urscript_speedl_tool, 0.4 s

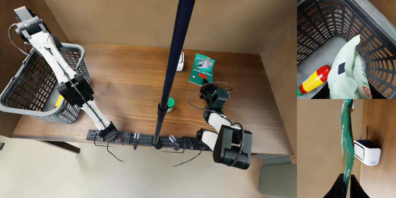R 345 706 493, -3 18 98, -6 98 -18, 9. L -458 538 541, -34 83 43, 76 -2 65, 24. Camera 881, 2 88 47, 100 -2 0

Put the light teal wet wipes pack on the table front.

speedl(in_tool([0.000, 0.000, 0.000, 0.00, 0.00, 0.00]), a=5) # right
rq_move(255) # right
speedl(in_tool([-0.022, 0.060, -0.151, -0.12, 0.25, 0.01]), a=5) # left
rq_move(255) # left
